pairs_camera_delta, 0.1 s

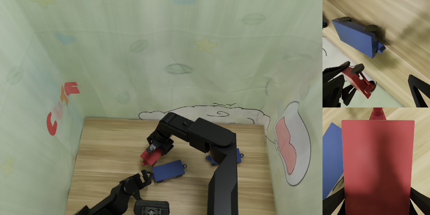R -19 205 1275, -25 66 70, -77 -58 27, 72. L -88 326 1198, 43 -8 90, -78 47 41, 99. Camera 1319, -1 -47 -88

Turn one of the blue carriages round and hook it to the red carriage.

R: position x=+26 y=-10 z=-4 rotation rx=+0.9 ry=-3.8 rz=-8.1 grip=-22 | L: position x=+15 y=-6 z=+9 rotation rx=-4.2 ry=-0.1 rz=+8.0
